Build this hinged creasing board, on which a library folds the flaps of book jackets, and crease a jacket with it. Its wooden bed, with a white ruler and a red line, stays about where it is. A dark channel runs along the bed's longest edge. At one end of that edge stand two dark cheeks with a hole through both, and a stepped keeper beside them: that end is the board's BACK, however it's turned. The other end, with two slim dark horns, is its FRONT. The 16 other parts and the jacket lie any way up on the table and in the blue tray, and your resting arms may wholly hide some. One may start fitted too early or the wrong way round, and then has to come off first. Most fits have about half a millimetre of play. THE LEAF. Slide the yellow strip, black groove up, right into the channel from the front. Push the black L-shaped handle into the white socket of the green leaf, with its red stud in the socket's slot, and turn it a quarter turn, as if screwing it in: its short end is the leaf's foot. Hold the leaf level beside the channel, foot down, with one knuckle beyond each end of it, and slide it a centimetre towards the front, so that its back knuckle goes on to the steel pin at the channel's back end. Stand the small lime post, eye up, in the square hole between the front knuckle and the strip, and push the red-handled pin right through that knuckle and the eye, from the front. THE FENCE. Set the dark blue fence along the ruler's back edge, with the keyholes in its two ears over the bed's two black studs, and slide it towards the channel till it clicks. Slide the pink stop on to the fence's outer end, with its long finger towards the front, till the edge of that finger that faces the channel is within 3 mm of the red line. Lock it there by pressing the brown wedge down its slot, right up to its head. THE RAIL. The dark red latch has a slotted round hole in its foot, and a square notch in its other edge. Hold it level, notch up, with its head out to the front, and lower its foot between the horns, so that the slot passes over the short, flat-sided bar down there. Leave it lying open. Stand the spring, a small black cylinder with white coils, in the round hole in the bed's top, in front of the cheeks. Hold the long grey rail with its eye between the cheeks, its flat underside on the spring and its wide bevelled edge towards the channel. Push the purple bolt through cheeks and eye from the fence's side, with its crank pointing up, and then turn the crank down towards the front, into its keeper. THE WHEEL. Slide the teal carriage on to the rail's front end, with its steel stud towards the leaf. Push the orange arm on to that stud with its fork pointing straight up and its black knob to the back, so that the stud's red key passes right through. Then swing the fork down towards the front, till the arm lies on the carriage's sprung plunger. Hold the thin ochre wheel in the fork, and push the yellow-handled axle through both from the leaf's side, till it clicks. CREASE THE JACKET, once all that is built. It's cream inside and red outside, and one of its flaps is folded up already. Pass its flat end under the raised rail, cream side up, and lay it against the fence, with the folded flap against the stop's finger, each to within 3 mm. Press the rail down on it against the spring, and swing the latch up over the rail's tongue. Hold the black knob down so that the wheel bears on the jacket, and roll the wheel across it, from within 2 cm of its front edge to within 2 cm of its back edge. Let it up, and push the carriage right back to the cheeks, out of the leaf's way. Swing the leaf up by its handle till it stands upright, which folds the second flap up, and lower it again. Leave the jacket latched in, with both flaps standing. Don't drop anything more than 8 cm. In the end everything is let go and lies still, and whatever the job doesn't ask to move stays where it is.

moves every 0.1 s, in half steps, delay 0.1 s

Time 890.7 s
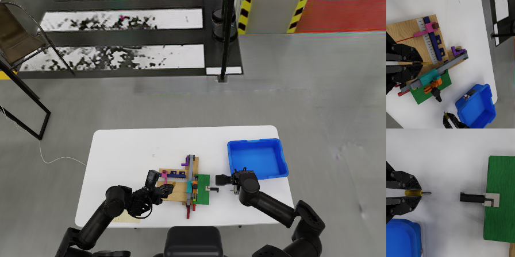C561 R553825337500600501499499600012e601739274 L467790333543577547587480454004e384750251

R499514498
R496506498
hold
hold
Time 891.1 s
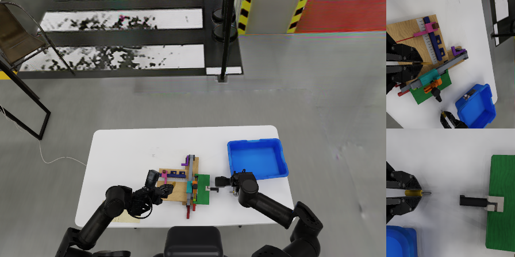C561 R552828336500600500499500600012e599740274 L467790333543577547587480454004e384750251

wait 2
R500506500500500497490
R500512500501500494490
R497510500
R497506502500500497490
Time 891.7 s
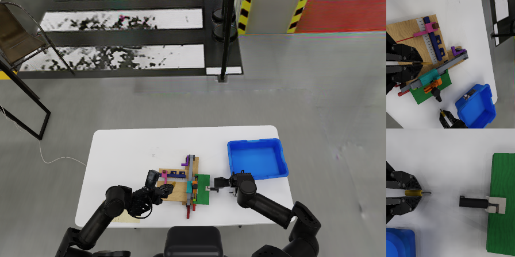C561 R552830336502600500499500600012e598741274 L467790332543577547587480454004e384750251

R500506503499500496490
R498504501
hold
hold
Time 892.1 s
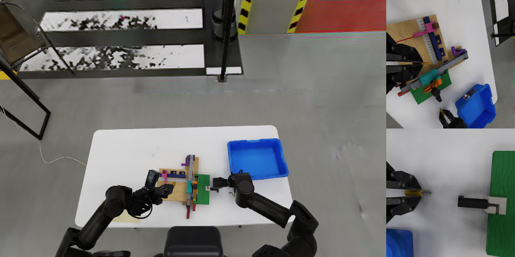C561 R552831336503600500499500600012e597742275 L467790332543577547587480454004e384750251

hold
R500500500502500499514
R500500500502500499509
R500500500500500500507
hold
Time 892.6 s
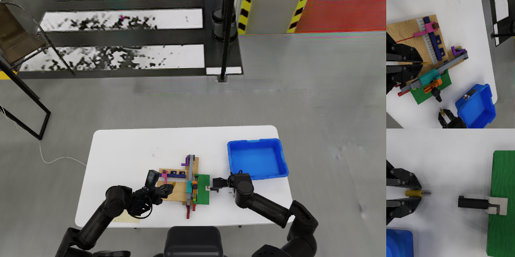C561 R552831336504600500499500600020e597742275 L467790332543577547587480454004e384750251

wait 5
R500490500
R499482498
R500468500
R501460502
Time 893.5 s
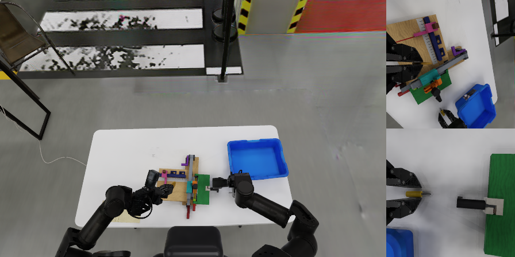C561 R551829335504600500499500600020e598741276 L467790332543577547587480454004e384750251

R501454504
R501452502
R501470502
R501492502
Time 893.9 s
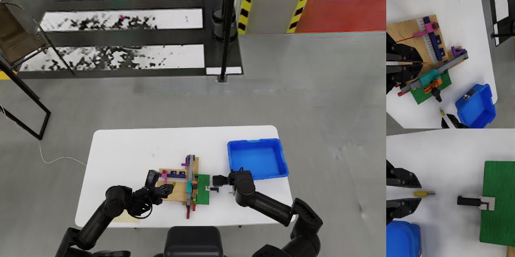C561 R551820336503600500499500600020e599738276 L467790332543577547587480454004e384750251

R504502499
R504502499
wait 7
R506498501500500510507
R513496500499500518507
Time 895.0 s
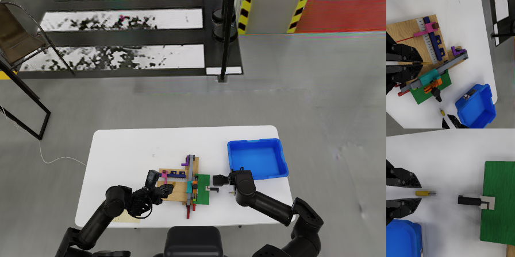C561 R551820336502600500499500600021e601737275 L467790332543577547587480454004e384750251

R531492501499502536505
R537492502499500551500
R556488505500504556500
R556490505500504556500
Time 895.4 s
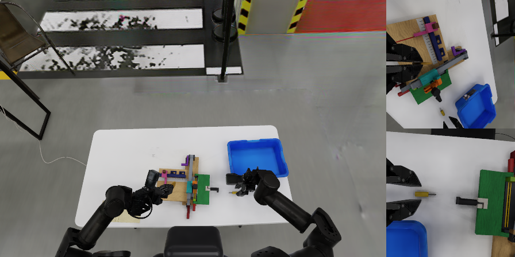C561 R554819336472596499497500600026e609733266 L467790332543577547587480454004e384750251

R559494505498504554500
R558496504498504554500
R544506502498504544500
R524514502498504534500
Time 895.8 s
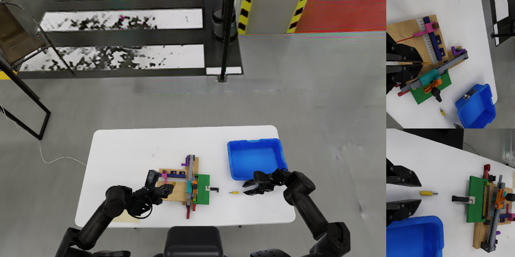C561 R564816336437578498497500600026e612732260 L467790332543577547587480454004e384750251

R501516502499504518500
R494516502
R491506502
R493504498
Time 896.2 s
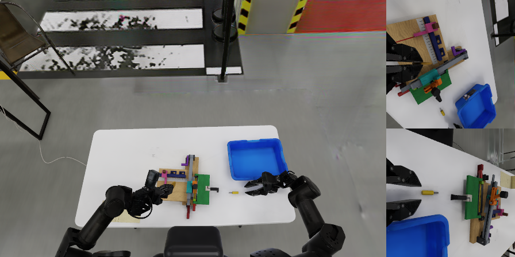C561 R565818336429570499499500600026e608737262 L467790332543577547587480454004e384750251

hold
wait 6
R483516500
R470530500
R465534497
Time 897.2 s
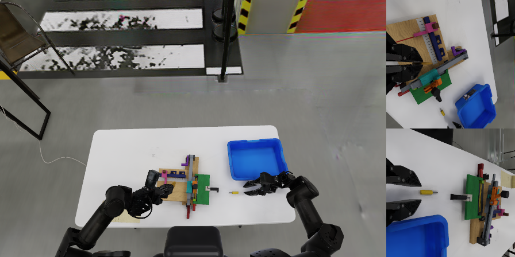C561 R563820337429570500499499600026e607738262 L467790332543577547587480454004e384750251

R474528495
R485518496
R488516497
R489516498
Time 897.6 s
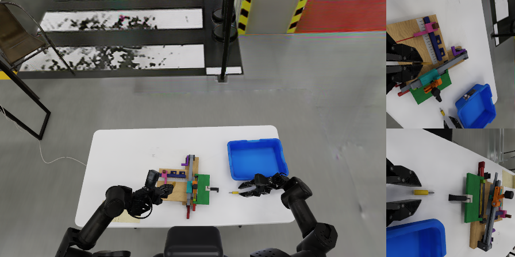C561 R558825337429570499499500600026e605741263 L467790332543577547587480454004e384750251

R488514497
R489512498
R489512498
R489512498
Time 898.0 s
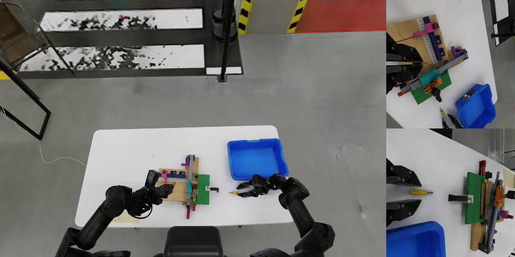C561 R555827336429570499499500600026e604743263 L467790332543577547587480454004e384750251

R492512499
R496508498
hold
hold
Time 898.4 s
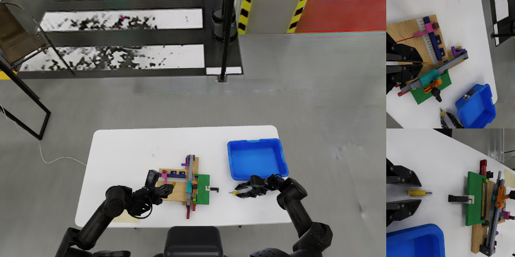C561 R554829336429570499499500600026e603744264 L467790332543577547587480454004e384750251

hold
R500500500500498500474
R500500500500500500474
R500500500500500500481
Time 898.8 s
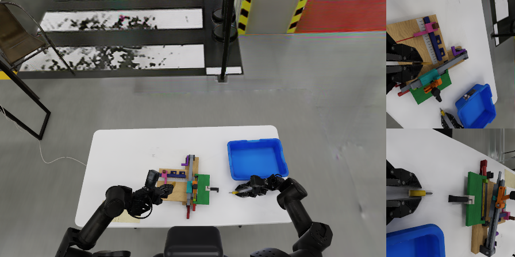C561 R554829336429570499499500600016e602744264 L467790332543577547587480454004e384750251

R500500500500500500489
R502500499500500500489
R502500499500500500489
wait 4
R500488500 L516506491496494505496
R500474500 L531514484494488509496
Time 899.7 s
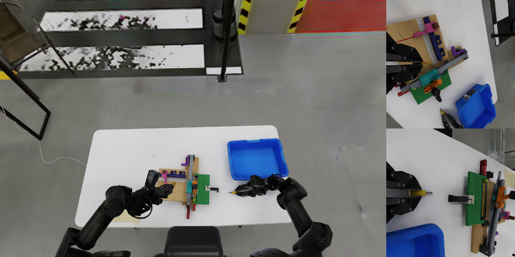C561 R554829336429570499499500600012e603743263 L467790332541578547587481455004e386751252

R476454498510500500490 L569528462486478515496
R454440495523502500490 L593538450481468525496
R411440482540502503490 L614546436476464528496
R381446472552504503490 L621548431475464529496e535342767
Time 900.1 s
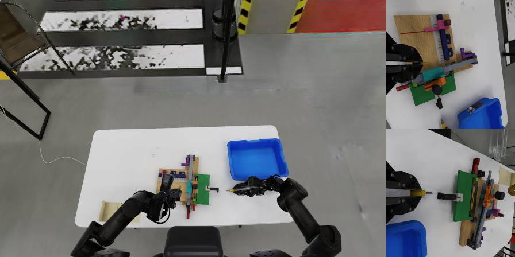C561 R548820337429570510501487599012e609738257 L479795327523586546596489474004e397756261

R363448458555502503490 L583554447478466534496e559296786
R363446458555502503490 L552574456479462541496e604300763
R376458466545502503490 L498582481487466545496e595322704
R389472466538502504490 L454578509495472544496e573350646
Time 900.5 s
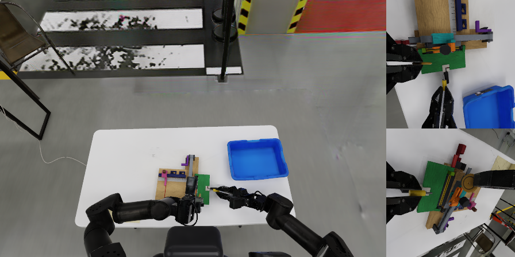C561 R523809333429559539505449586012e614733247 L502797317517592535598488484004e405744288

R427490480521502504490e479540479 L437554530504480535496e546386591
R458504484e482532486 L459518529508494517496
R490506503 L492502506
R498502504 Le505488506
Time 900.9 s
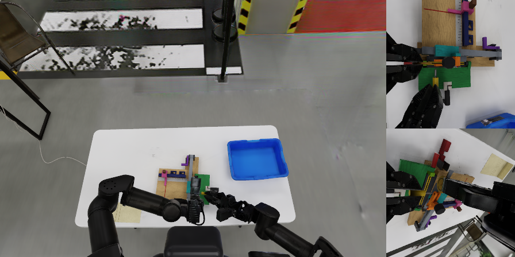C561 R510807329428552547507439579012e611739244 L495805320498593536600504494004e413726304

Le505490506
hold
hold
hold
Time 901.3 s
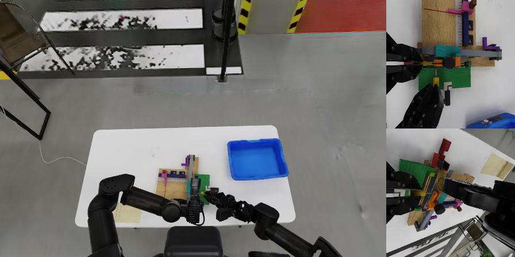C561 R510808329429552547507438579012e611739244 L495805320498593536600504494004e413725305

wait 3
L499500506
L499502508
L498502507e507482510
L498500504e507482510
hold
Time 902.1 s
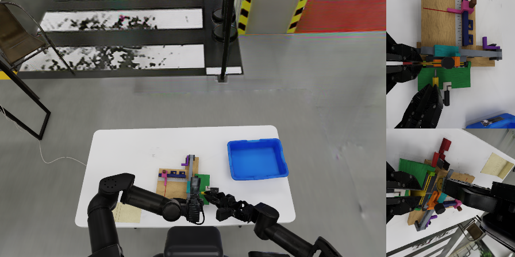C561 R510808329429552547507438578012e611739244 L495806321498593536600504494004e414724306

hold
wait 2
L500502503
L500502507
L498502511e512474513
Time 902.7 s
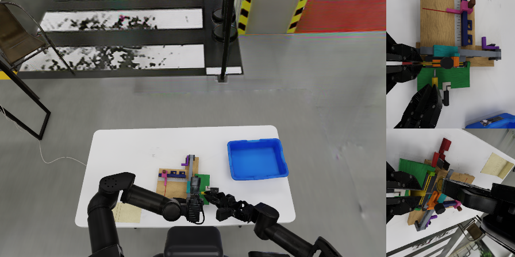C561 R510808329429552547507438578012e611739244 L495806321498593536600504494004e414722306

L500502513e515466516
L497500522
L499502521
L499500516
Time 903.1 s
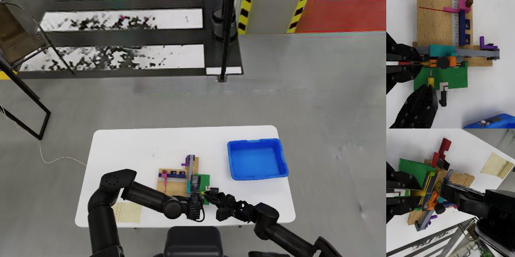C561 R510808329429552547507438578012e611739244 L495806324498593536600504494004e416718308

L501500514e514472512
L502500516e518466514
L497498520
L496500515
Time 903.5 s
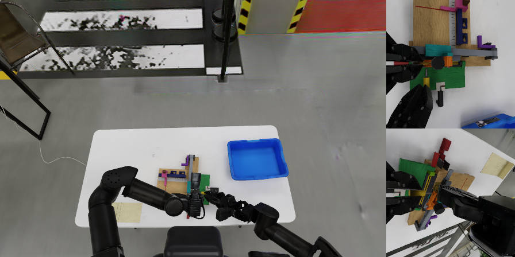C561 R510808329429552547507438578012e611739244 L496806326498593536600504494004e417714310

L498502514
L500502510
L501500504e508490504
Le508490504
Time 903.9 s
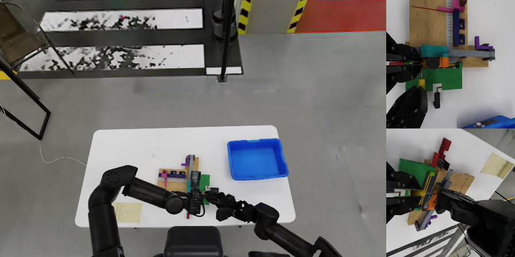C561 R510808329429552547507438578012e611739244 L495807328498593536600504494004e418713310

hold
hold
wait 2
R497500502502502499490
R495500504504504499490
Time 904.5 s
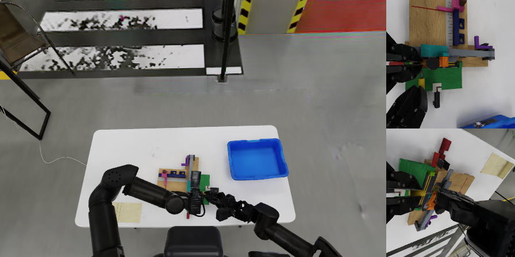C561 R510808329429552548507438578012e611739244 L495807328498593536600504494004e419712311

R492498499
R496500495
R498500497
hold
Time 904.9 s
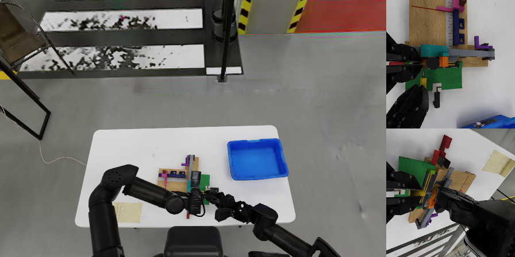C561 R509808330430551550508437577012e611740243 L495807328498593536600504494004e419712311

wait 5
R499500498
R499500498498500501490
hold
hold
hold
hold
R497500500
R496498501497500500490
R491498502
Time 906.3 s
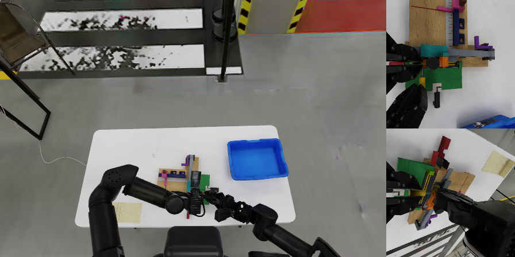C561 R509808329430552549508438578012e610740244 L495807328498593536600504494004e419712311

R487496502
R491496502
R494498499
hold
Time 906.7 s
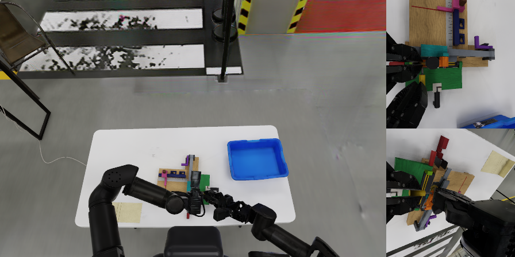C561 R508808330430552548508438578012e610741244 L495807328498593536600504494004e419712311

hold
R496498501
R493498500502498499490
R490498500
R490498500
R493498500
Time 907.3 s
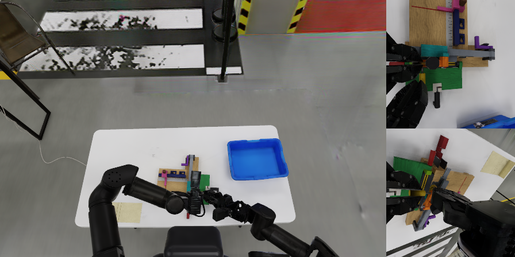C561 R507808330430552548507438578012e609741244 L495807328498593536600504494004e419712311

R496498501
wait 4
R496500501 L500500500501500502509
R493500500
R490500500
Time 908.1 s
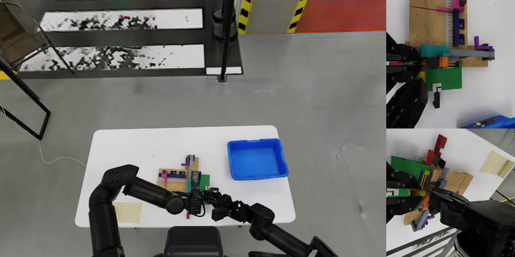C561 R506807330430552548507438578012e609742244 L495806328498593536600505494005e419712311

R488500501
R490498500 Le506484505
R493498500 Le509482506
R493498500
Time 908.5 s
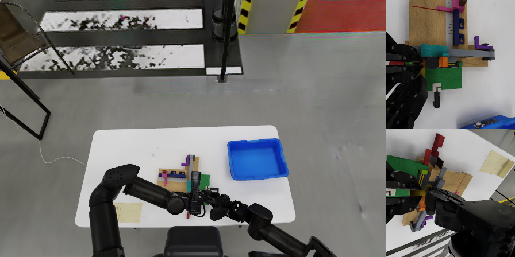C561 R504807330430552548507438578012e608743245 L496807328498593537600505494005e420711311

R494500499499502498490
hold
hold
hold
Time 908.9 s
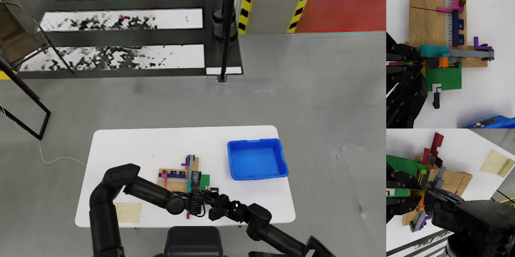C561 R503807330431553549507438578012e608744245 L495806329497593537600505494005e420710311

hold
hold
hold
hold
R500500500500498500514 L500500500500500500514
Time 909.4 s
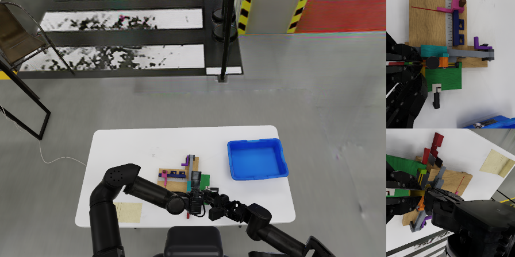C561 R503807330431553549507438578012e607744245 L495807329497593537600505495005e420709311

R500500500500500500509 L500500500500500500505
R500500500500500500507
hold
hold
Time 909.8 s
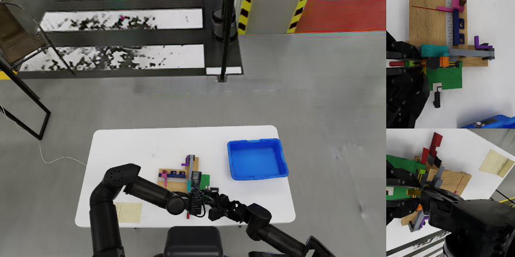C561 R503807330430553548507438578020e608744245 L496807328498593537600505494011e420709311

R503502500
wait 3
R509496496 L498490501
R514492492 L499482498
R522482486 L503468498
R527476482 L505460496
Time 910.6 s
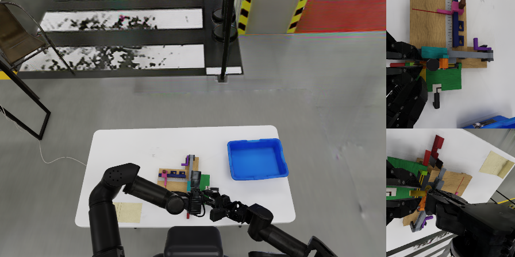C561 R505806328430553548507438578020e609741244 L495804328497593537600506495010e420708312

R535472476 L505448496
R538468474 L504440495e498452504
R525480483 L506460498e502462503
R508494494 L505484504
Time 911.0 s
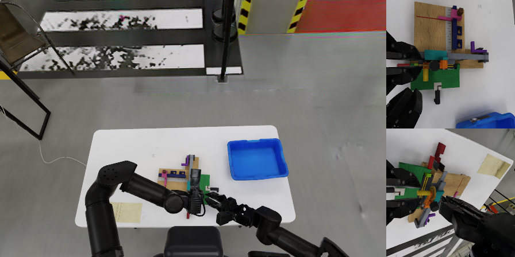C561 R511801324430553548507438578020e615733242 L495795327497593536600506495010e418702312

hold
hold
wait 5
L478502494500500500516
L453506488500500500516
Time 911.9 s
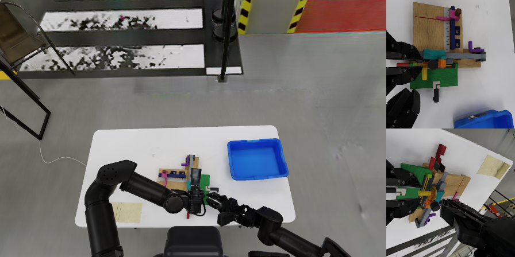C561 R512801324430553548507438578020e616731242 L495794327497593537600505494012e417701311

L407512480497498500513
L378514475496498498505
L360516471
L359516466496498501500
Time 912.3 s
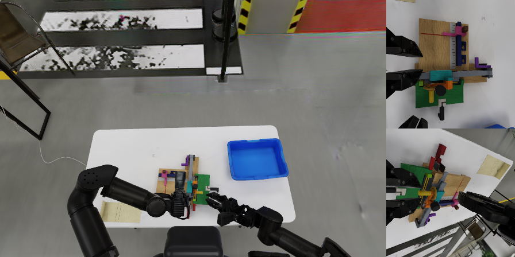C561 R512801324430553548507438578020e616731242 L476797323498593536600504495025e400699304

L358518465
L360516468496498501500
L360516468494498499500
L361514472e404522324
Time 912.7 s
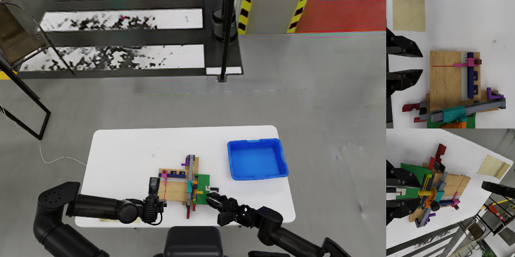C561 R512801324430553548507438578020e616731242 L448800316499595532600503495025e377697281

L359516474497496500500e425542308
L359516474496494498500
L359512479
L359512479500496500500
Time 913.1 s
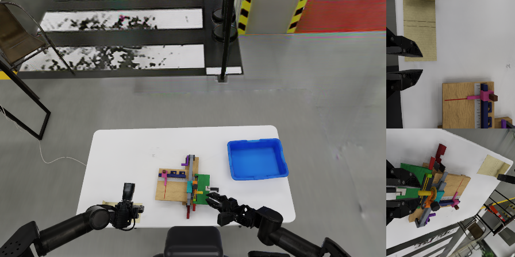C561 R512801324430553548507438578020e616731242 L421804309500596529600502495025e363703246

L359512479497494500500
L356512479
L355512477498496501500
L355514472e508478454
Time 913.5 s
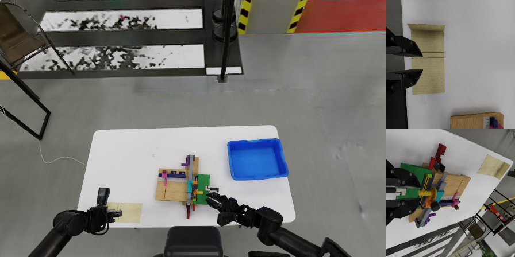C561 R512801324430553548507438578020e616731242 L393807304501596528600500495025e365709223

L375516477498496501500e501468479
L393524475496496501500
L439526486
L473520498
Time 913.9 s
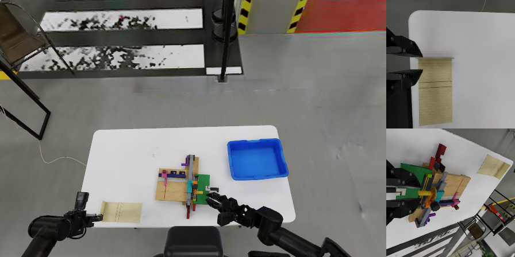C561 R512801324430553548507438578020e616731242 L371811300501596526600500497025e366706218

L497512500
L496506498
hold
hold
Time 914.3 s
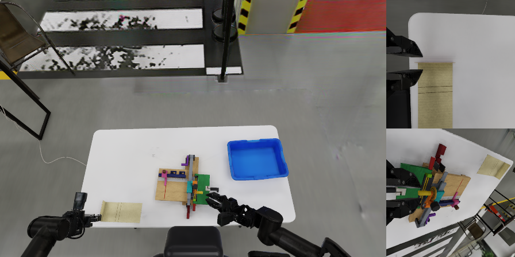C561 R512801324430553548507438578020e616731242 L370813300501597526600500497025e365706219

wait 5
L499522506
L500542510
L500546507
L500536507
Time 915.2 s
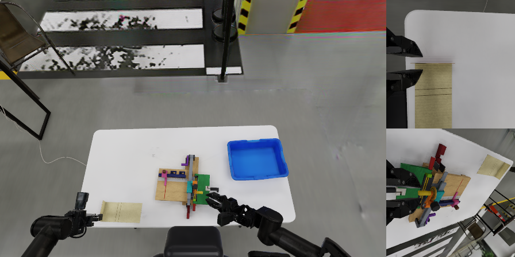C561 R512801324430553548507438578020e616731242 L369818301501597526600500497025e365706222

L499520506
L501516504
L500516507
L501516504
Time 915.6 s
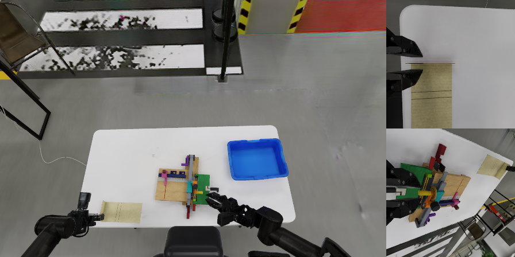C561 R512801324430553548507438578020e616731242 L369823302501597526600500497025e364706226

L501514504
L501514504
L499514506
L501514504
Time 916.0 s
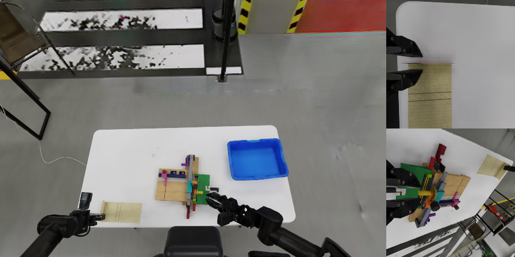C561 R512801324430553548507438578020e616731242 L369826303501597526600500497025e364706229

L501508502
L501502502
hold
hold
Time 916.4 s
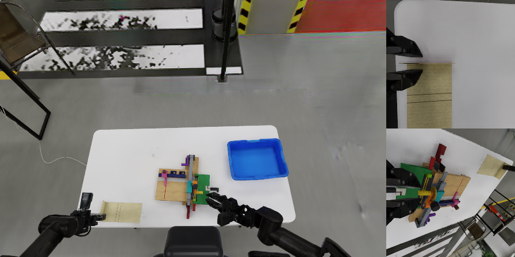C561 R512801324430553548507438578020e616731242 L370828303501597526600500497025e363706231

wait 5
L500500500500500500475
L500500500500500500475
L500500500500500500482
hold
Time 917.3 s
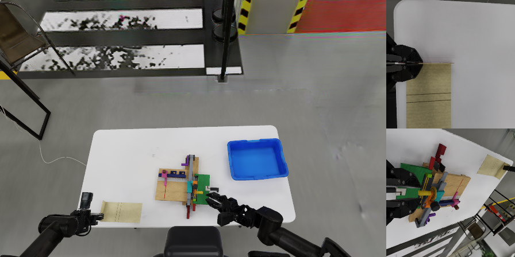C561 R512801324430553548507438578020e616731242 L370828304501597526600500497001e363706231

hold
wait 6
R497494512504498489500 L500484500
R494490525507494480500 L500470500
R483472548515490464500 L507444510
